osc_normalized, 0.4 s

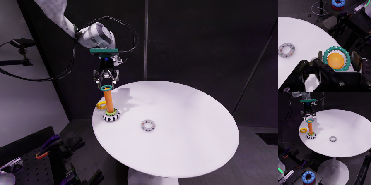R 479 71 208, -46 -55 -70, -76 65 0, 63. Camera 254 -418 454, 60 63 -48, 72 -69 -1

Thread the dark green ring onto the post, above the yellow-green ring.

[0.004, 0.002, -0.134, 0.000, 0.000, 0.000, 0.45]
